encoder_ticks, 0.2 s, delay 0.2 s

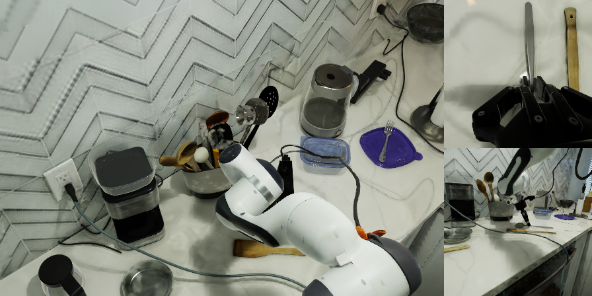R joints 15 24 -19 -101 -16 109 -54, 581 -113 24, -26 -38 -89, -83 55 0, 20. Camera 29 422 1229, 56 -33 -76, -51 -86 0
2218,2319,1826,903,1869,3294,1435,20

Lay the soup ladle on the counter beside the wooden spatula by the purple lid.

2224,2278,1823,886,1859,3271,1433,74
